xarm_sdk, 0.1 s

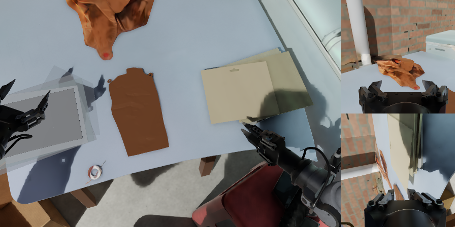R 526 -185 64, 65 71 -27, -32 -7 -95, 27. L 540 342 197, 93 -22 -28, -24 -97 -2, 88. Camera 137 -20 1106, 37 3 -93, 8 -100 0
right.set_servo_cartesian([525.6, -184.6, 64.2, -105.9, 10.3, -45.0])
right.set_gripper_position(259)
left.set_servo_cartesian([540.4, 342.2, 196.8, -175.3, -73.5, -18.2])
left.set_gripper_position(850)

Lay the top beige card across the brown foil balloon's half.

right.set_servo_cartesian([526.1, -186.5, 64.9, -106.2, 9.9, -45.1])
right.set_gripper_position(250)
